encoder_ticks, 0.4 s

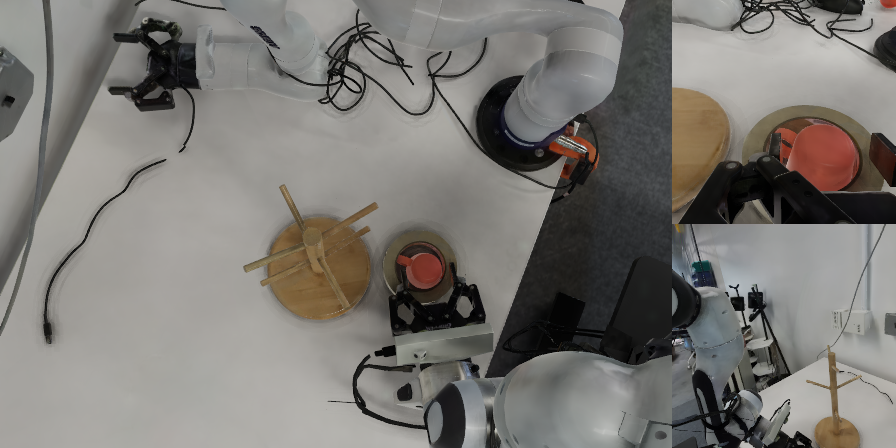R joints -11 39 14 -137 -117 110 -10, 492 -148 42, 46 -79 -42, -86 -51 3, 70. Camera 573 24 1252, 6 -15 -99, -92 -40 0
1928,2490,2203,488,716,3295,1930,70

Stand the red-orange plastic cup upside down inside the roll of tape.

1936,2365,2262,399,804,3298,1895,70
